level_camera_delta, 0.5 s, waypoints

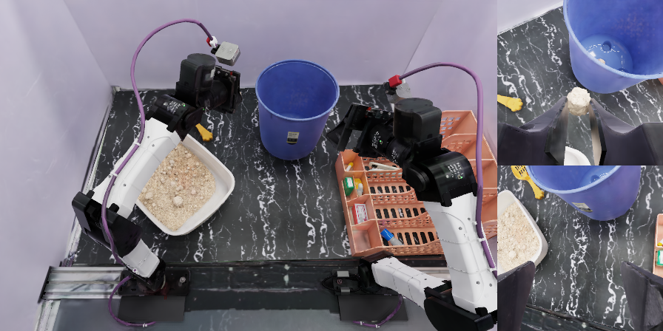R 220 598 432, -31 48 82, 92 38 13, 86. L -39 626 582, 48 43 77, 87 -10 -49, 18. Camera 972, -1 86 51, 100 1 0

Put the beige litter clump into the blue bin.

R500500500 L641501578519519500482
